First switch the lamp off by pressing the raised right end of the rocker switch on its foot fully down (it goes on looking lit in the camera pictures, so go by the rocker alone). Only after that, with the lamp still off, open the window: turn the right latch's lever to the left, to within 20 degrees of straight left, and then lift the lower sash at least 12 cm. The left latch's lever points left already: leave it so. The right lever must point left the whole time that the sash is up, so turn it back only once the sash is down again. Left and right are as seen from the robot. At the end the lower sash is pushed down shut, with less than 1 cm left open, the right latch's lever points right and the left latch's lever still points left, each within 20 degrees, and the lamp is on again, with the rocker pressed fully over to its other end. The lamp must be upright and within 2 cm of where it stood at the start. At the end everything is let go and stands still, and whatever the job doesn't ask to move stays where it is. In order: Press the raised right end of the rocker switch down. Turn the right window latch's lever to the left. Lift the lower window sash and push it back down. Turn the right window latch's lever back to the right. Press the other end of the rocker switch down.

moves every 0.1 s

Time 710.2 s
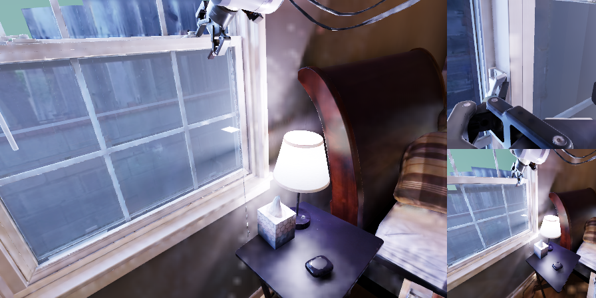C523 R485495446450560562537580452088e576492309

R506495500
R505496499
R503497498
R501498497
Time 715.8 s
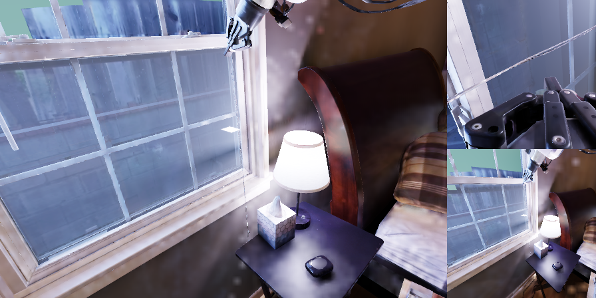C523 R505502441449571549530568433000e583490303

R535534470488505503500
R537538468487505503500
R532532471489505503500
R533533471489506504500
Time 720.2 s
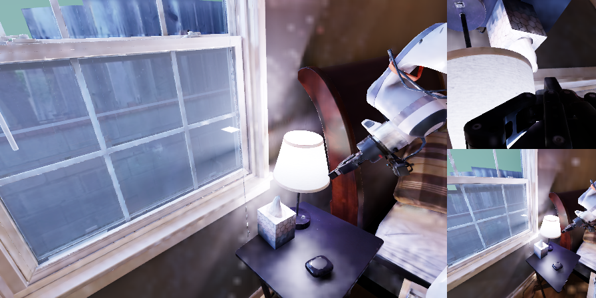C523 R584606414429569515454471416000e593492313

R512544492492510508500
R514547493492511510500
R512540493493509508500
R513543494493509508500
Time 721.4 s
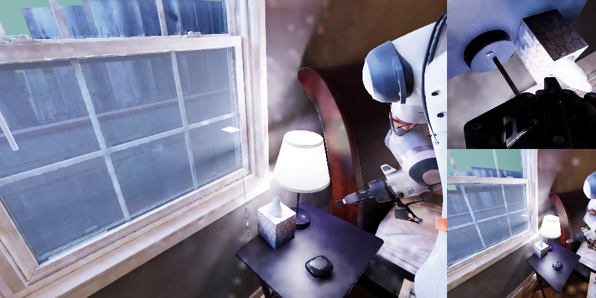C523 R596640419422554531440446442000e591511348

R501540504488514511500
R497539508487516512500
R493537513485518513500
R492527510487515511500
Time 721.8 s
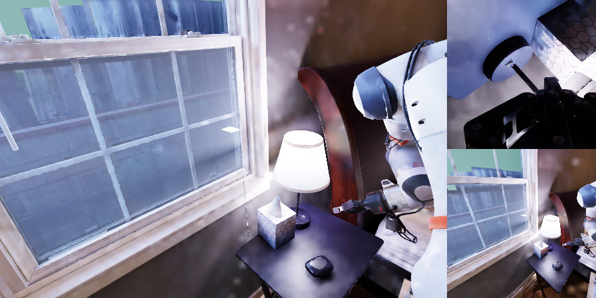C523 R596651424422550538437436456000e592521357

R487525513486515511500
R482522518485517511500
R484516514487515510500
R480517516485516509500
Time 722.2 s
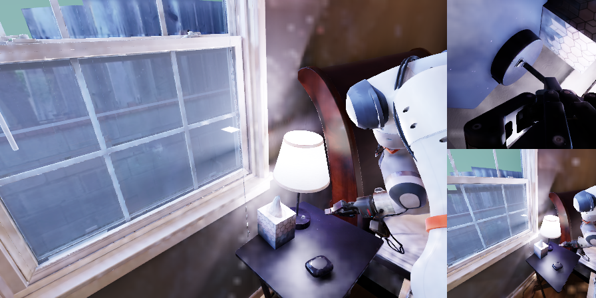C523 R592657432423546544439427471000e591526361

R479517519484517508500
R481514516485515507500
R477516517485515507500
R476518517484515507500
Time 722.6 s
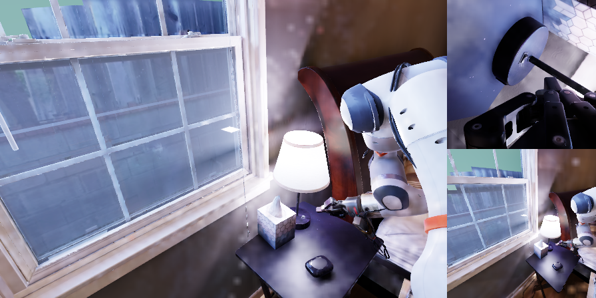C523 R586661440427545551441420486000e589529363

R476519516484515506500
R477521510487511505500
R480520504489508503500
R485519500491506502500
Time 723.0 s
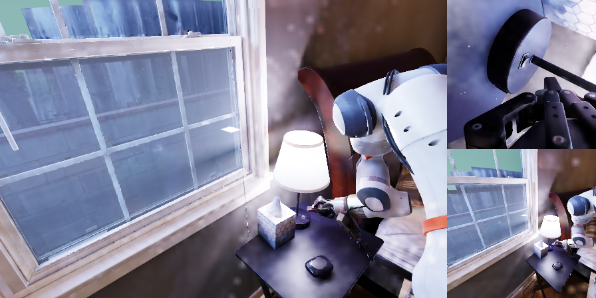C523 R579665447429545554444417497000e586532365

R491515496492504501500
R492512494493503501500
R493511493493503500500
R492511493493503500500
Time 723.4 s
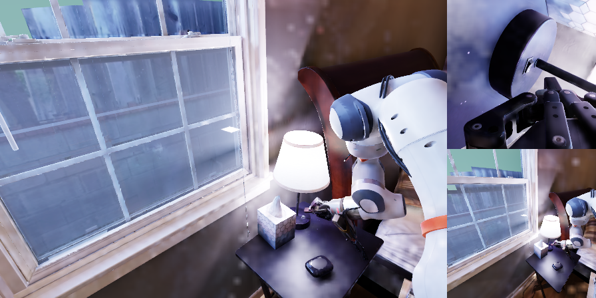C523 R577668448430545555445417498000e585535366

R491511492493503500500
R491511492493502500500
R491512492494502500500
R493510492494502500500
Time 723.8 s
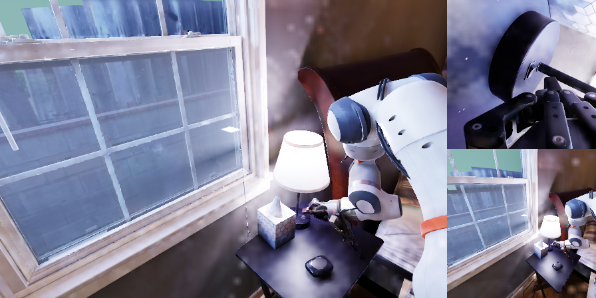C523 R575670449430545555445416499000e585536367

R495508491494502500500
R496506489494502500500
R497505489494502500500
R497504488494503500500
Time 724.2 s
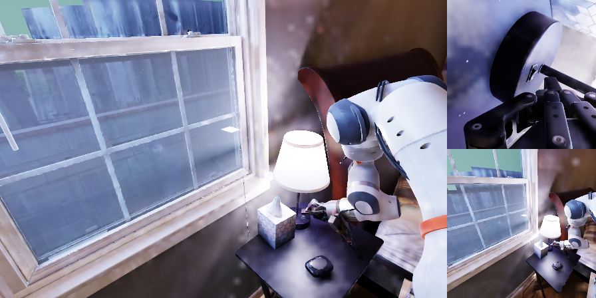C523 R575671450430546555445416499000e584537367

R497504488494503500500
R497503489494502500500
R498500490496501500500
R499497493
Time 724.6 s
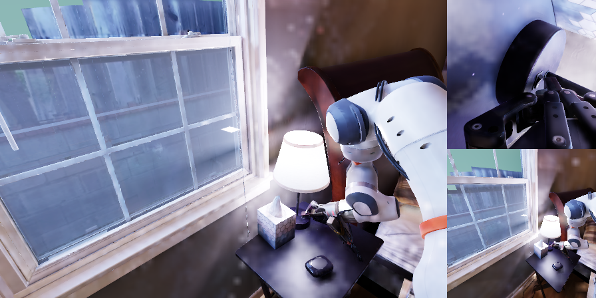C523 R575673448431548554445416504000e584537367

R499495494
R499496495
R499496497
R499496499
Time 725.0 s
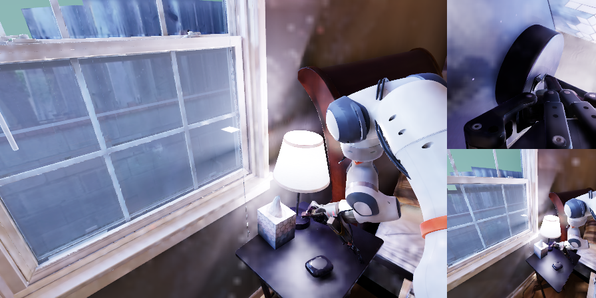C523 R574672447431549554445417505000e584536366

R500497500
hold
hold
hold
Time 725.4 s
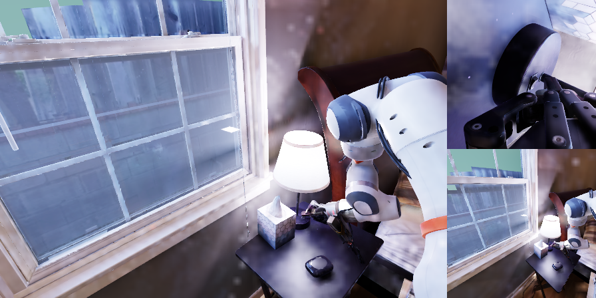C523 R574671447431549554445417505000e584535366

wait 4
R502504501
R502507501
R502508501
R502511501
R503514501
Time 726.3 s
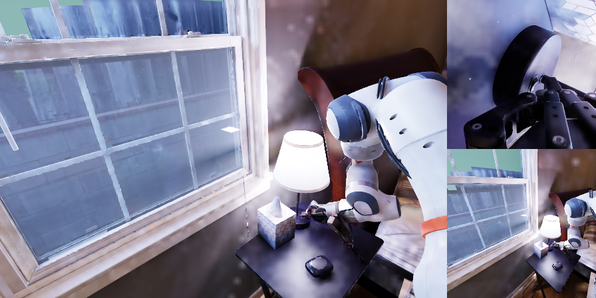C523 R574672446431549553445417505000e584535366

R503515502
R503516503
R503517504
R503516505
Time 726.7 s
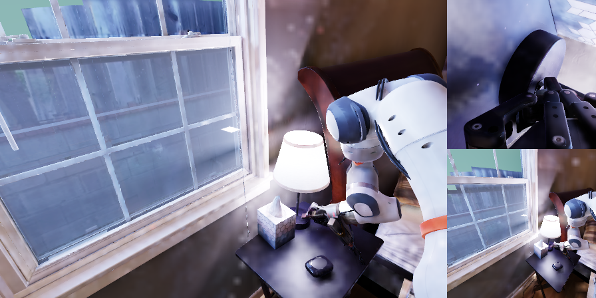C523 R574673446431549553445417505000e584536367

R504518506
R504521506
R504522506
R505525506
R505527506
R505528506
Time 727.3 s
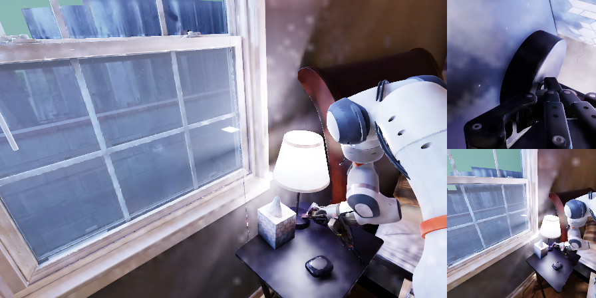C523 R574674446430548553446416505000e584537367

R500500500500500500500
hold
hold
hold
R506484496500500500540
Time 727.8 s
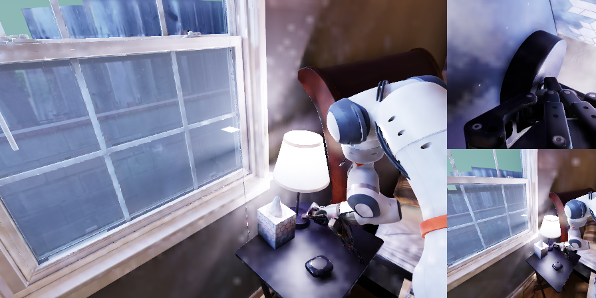C523 R574673446430548553446416505002e585536367

R513468493500500500540
R525458487500500500540
R534452482500501501540
R533460481500502501540
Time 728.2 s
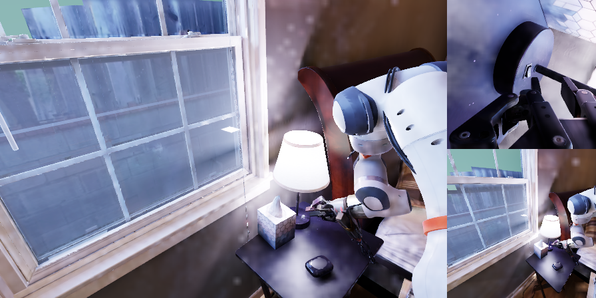C523 R581665443431550552444417505033e586530363

R526470482501502502540
R517480485501501503540
R510487488501500503540
R507491491501499503534
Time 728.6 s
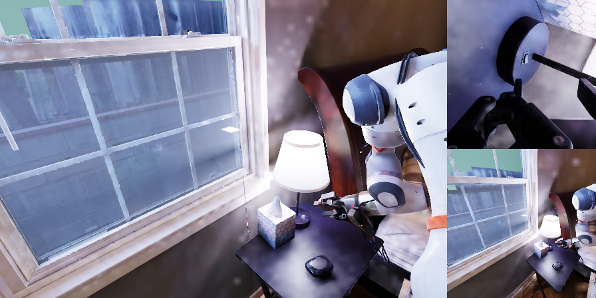C523 R588659439432550553444418506067e589524360

R506492493501499503525
R507491495501500503516
R508490495501500503508
R508489496502500503500
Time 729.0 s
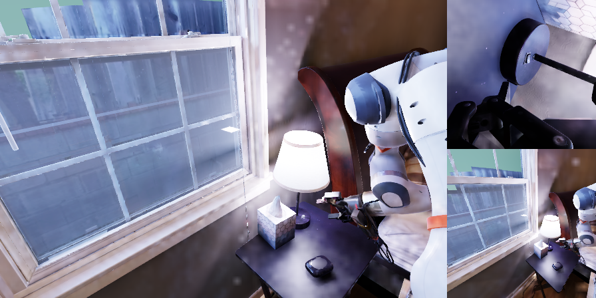C523 R590659438431551552444418506088e590524359

R505490497502500503500
R503491498502500503500
R501493499501500503500
R500493499501500503500
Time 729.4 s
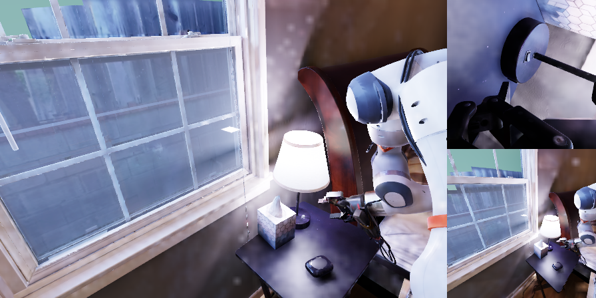C523 R591658437431550552444417506088e591523359

R500493500501500503500
R500493500502500503500
R501494500
R501496500
